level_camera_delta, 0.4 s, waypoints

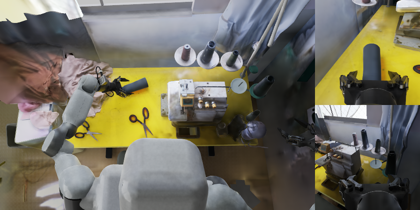R 551 993 253, -38 58 72, 89 1 46, 89. L -162 1322 565, 70 67 26, 35 0 -94, 89. Camera 1363, 0 95 32, 100 0 0

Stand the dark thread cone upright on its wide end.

L514515507500500500500
